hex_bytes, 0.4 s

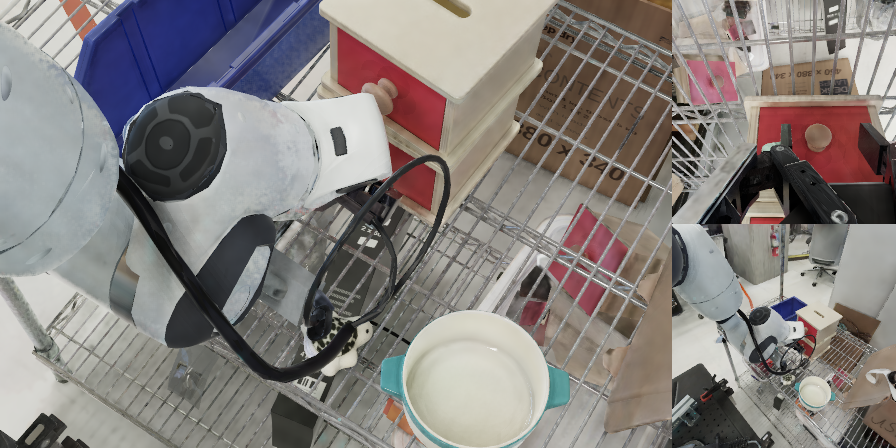R 18 837 510, 34 83 44, -80 1 60, 56. Camera 910, 0 88 48, 100 0 0

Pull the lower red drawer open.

8047FD8538008008005D7
